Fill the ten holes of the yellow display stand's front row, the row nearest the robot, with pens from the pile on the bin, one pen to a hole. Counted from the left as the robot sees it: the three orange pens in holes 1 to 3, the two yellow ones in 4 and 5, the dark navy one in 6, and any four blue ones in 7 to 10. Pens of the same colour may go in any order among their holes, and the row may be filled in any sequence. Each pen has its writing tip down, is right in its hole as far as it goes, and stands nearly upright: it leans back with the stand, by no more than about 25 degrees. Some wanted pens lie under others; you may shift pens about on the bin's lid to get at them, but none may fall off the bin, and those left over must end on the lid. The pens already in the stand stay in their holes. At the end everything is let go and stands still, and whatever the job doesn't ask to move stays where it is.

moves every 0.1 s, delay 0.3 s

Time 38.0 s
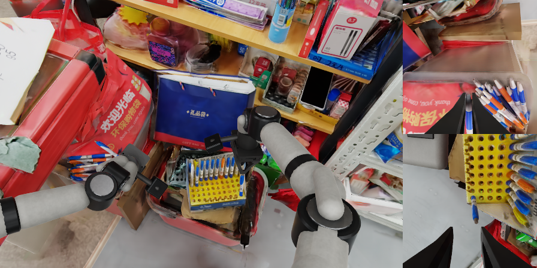C562 R529713340487592463499538593029e549625279 L459720341499587549429534438007e397633270

R467457490493521508500 L517494484517534506500
R468457490493521508500 L517495483516534506500
R471460492494519507500e500479494 L518495483516534506500
R473463493494518506500e499481495 L517496483517534506500
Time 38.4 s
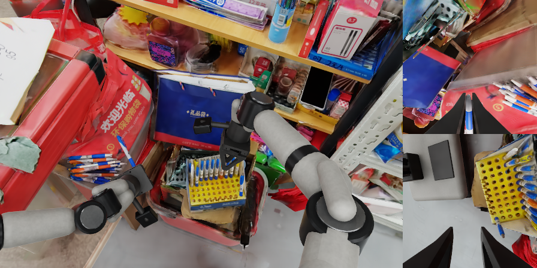C562 R517700336469586459519548586029e549618278 L465719335515577562409535479007e395629267

R478471493495514505500 L515498484517534506500
R481478493496511504500 L515499483516534507500
R487489495498508503500 L518499482516534507500
R491497495499504502500 L519498481515534507500
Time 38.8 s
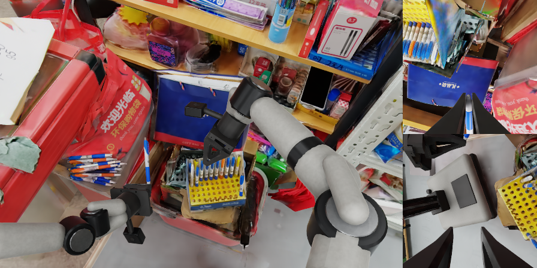C562 R506686333452579462535557574029e550613276 L471718327540564566408527529007e395625266

R492503495 L516499483513529506500
R492507494 L514498486512525505500
R491508494 L510500490508518503500
R491507494 L507500493506513502500
